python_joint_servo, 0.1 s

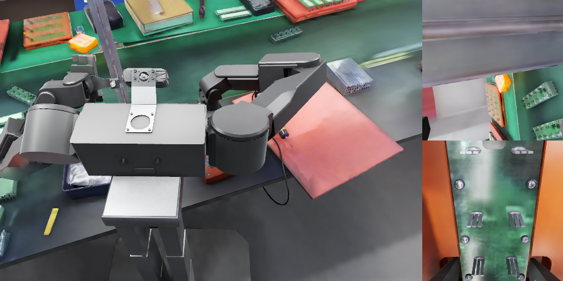R joints -76 35 102 -99 -57 43 65, 360 -128 33, 0 0 -100, 91 42 0, 51. L joints 23 -43 -6 141 16 -54 -80, 364 237 257, 93 -2 -35, -35 -1 -93, 100. Camera -439 -155 928, 62 2 -78, 2 -100 -1
right.servo_j([-1.333, 0.612, 1.788, -1.736, -1.000, 0.755, 1.139])
right.gripper.move(0.051)
left.servo_j([0.396, -0.743, -0.101, 2.469, 0.282, -0.947, -1.401])
left.gripper.move(0.100)

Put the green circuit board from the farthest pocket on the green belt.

right.gripper.move(0.048)
left.gripper.move(0.099)
